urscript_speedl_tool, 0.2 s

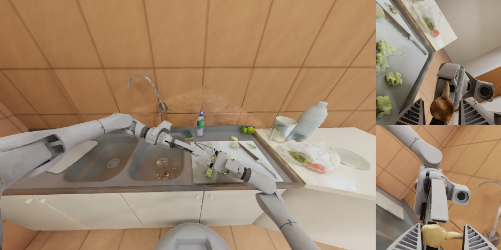R 32 399 388, -89 -20 41, 45 -58 68, 51. L 20 402 383, 93 29 -21, 14 -83 -54, 42. Base. Camera 611, 0 54 84, 100 0 0

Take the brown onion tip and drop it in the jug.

speedl(in_tool([-0.007, 0.021, -0.039, -0.04, -0.02, 0.02]), a=5) # right
rq_move(155) # right
speedl(in_tool([0.002, 0.007, -0.031, -0.03, 0.00, 0.01]), a=5) # left
rq_move(162) # left
set_base([0.000, 0.000, 0.00])
